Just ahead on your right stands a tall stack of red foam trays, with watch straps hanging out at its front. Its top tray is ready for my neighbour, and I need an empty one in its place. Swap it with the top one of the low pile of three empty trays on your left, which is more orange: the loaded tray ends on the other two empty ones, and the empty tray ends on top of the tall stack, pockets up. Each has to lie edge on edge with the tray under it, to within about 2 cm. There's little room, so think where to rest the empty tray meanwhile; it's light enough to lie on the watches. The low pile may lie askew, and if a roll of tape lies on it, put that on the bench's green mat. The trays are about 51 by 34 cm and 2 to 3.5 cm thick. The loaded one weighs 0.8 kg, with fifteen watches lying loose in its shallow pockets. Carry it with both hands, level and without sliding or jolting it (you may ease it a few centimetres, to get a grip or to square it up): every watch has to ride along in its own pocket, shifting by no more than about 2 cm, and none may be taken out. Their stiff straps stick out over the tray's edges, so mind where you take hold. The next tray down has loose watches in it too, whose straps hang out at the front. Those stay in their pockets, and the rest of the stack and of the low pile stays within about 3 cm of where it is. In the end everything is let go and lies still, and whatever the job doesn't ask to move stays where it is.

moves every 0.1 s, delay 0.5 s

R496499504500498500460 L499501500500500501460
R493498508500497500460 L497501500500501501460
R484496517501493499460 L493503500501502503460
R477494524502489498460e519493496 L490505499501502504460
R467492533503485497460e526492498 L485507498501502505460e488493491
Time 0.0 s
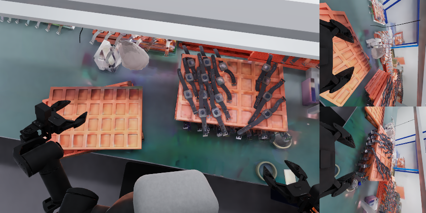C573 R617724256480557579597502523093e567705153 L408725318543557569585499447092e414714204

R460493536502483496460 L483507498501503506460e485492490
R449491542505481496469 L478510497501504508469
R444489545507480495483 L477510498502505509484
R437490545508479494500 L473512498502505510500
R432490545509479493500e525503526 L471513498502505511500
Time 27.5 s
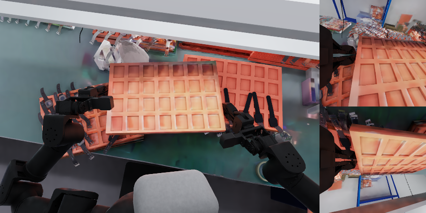C573 R572717317470557577498419559000e630655195 L442719335528578555504557418000e384689229

R557498502501503501500e500496504 L588499514499509498500
R553500501500503501500 L585499512500509498500
R544500502500502502500 L576499510500509498500
R538498503501501502500 L568498508499508498500
R527500504502500502500 L557500506499506499500
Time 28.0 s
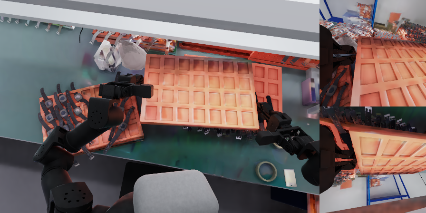C573 R610717319479557579503419559000e631640191 L482719348536578552496557418000e406695257

R521502504502501502500 L550503502500506499500
R508508504 L536510498500505499500
R499512504501498502500 L526514495499504499500
R490515504501497502500 L518517494499504499500
R487516503502497502500 L514519492499504499500e500502499
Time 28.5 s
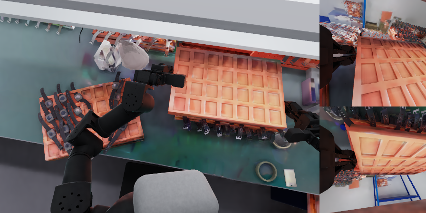C573 R641718319486558580506420559000e631644193 L515719358542577548490557418000e431694270

R485513503502497503500 L512517491499503499500e498501499
R483512503501497503500 L510513491
R487506503501498502500 L507507494
R491503502 L504505495499501500500
R496502500500499501500 L500502499
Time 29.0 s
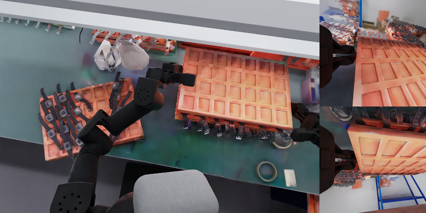C573 R650725320488558581507419559000e630654194 L525725361544576547488557419000e440694271

R502501499 L496501501500500500500
R503500499 L494500502
R505500500 L494499502e492496503
R502500500 L496500501e494496503
L498499502
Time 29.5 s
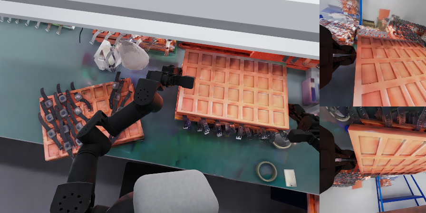C573 R649729320488557581508419558000e630658195 L524730361544577547487557419000e438694271

hold
hold
hold
R501496500500500500540 L498494497501500500540
R502492500500501500540 L496490493500499500540
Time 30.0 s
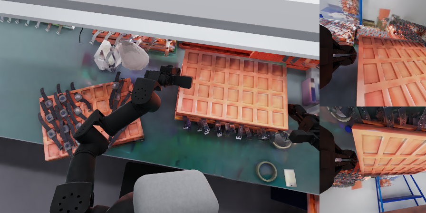C573 R650729320487557581508419558000e630659196 L522731361544577547487557418000e436693271

R504483498500500500540 L493483483500500500540
R506477497500500500540 L491478476500500500540
R508472497500500500540 L488472471501500500540
R508470496500500500540 L487469468501501500540
R508471496500500499530 L488471469500501500529
R507474497499500499517 L489474473500501500516
R504482498499500500507 L493480481501501500507
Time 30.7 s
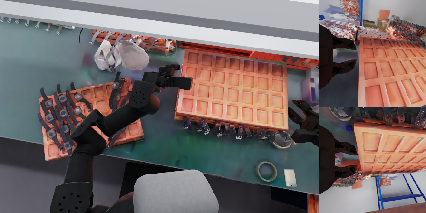C573 R651724319487557581509419558043e630656195 L520725356544577547488557418043e433693271

R503487499 L495486488
R501494499 L498494493
R500498500 L500497498
hold
hold
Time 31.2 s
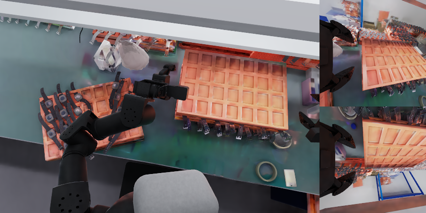C573 R655710318488557581509419558091e631647193 L514711342544577547488557419092e425692270

hold
hold
hold
hold
hold
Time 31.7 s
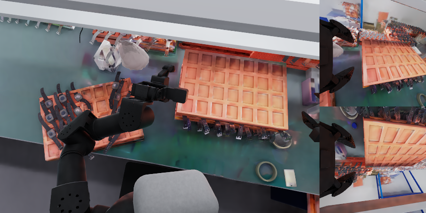C573 R656708318488557581509419558092e631645193 L514709339544577547487557419092e424691271

hold
hold
hold
hold
hold
